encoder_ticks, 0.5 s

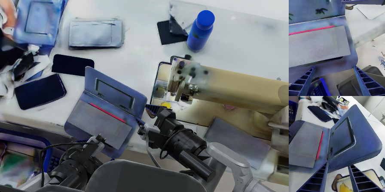R joints -26 -44 67 -101 -2 7 -85, 320 37 64, 41 81 -43, 89 -24 39, 45. L joints 29 37 -39 -128 -14 39 65, 187 130 13, 58 -29 -76, -45 -89 -1, 87. Camera 139 -15 1134, 21 5 -98, 21 -98 0
1747,1552,2806,894,2022,2132,1085,45,2374,2468,1607,596,1890,2488,2787,87

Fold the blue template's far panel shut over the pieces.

1636,1509,2905,893,2071,2087,1016,45,2374,2468,1607,596,1890,2488,2787,88
